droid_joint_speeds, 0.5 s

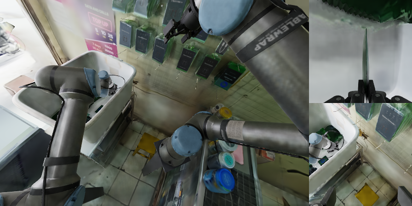R joints -72 -54 -110 -79 84 15, 370 -353 435, 48 3 -88, 2 -100 -2, 88. L joints -108 -165 -67 -25 81 298, 720 -105 -262, 19 -21 -96, 66 -70 28, 9. Camera -59 -40 663, 49 -36 -80, -37 -91 19

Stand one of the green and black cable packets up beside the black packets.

[0.00, 0.00, 0.00, 0.00, 0.00, 0.00, 0.00, 0.03, 0.10, -0.19, 0.03, 0.02, 0.04, 1.00]
